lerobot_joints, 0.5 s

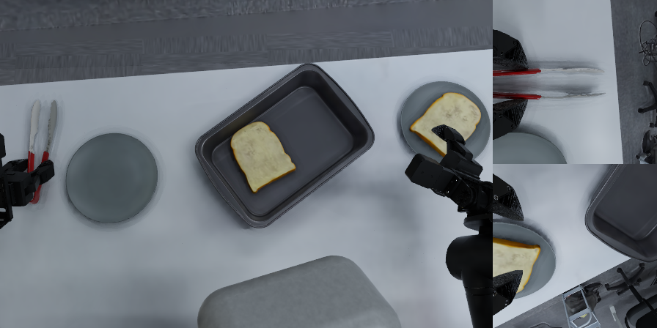R joints 19 -27 -7 -120 41 25 51, 431 -353 76, 64 9 -76, 71 -44 55, 69. L joints 14 54 8 -96 51 47 -5, 427 494 21, 57 -5 -82, -9 -100 0, 39. Camera 156 35 1123, 23 -1 -97, -3 -100 0
{"right_j1.pos": 18.6, "right_j2.pos": -27.2, "right_j3.pos": -6.6, "right_j4.pos": -120.1, "right_j5.pos": 41.4, "right_j6.pos": 25.5, "right_j7.pos": 51.3, "right_grip.pos": 75, "left_j1.pos": 13.6, "left_j2.pos": 54.3, "left_j3.pos": 7.8, "left_j4.pos": -96.0, "left_j5.pos": 51.0, "left_j6.pos": 46.9, "left_j7.pos": -4.9, "left_grip.pos": 42}

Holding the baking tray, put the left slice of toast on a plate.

{"right_j1.pos": 4.3, "right_j2.pos": -41.3, "right_j3.pos": 1.5, "right_j4.pos": -109.3, "right_j5.pos": 18.5, "right_j6.pos": 0.2, "right_j7.pos": 75.2, "right_grip.pos": 57, "left_j1.pos": 17.0, "left_j2.pos": 55.6, "left_j3.pos": 12.3, "left_j4.pos": -102.4, "left_j5.pos": 53.9, "left_j6.pos": 50.3, "left_j7.pos": -2.5, "left_grip.pos": 82}
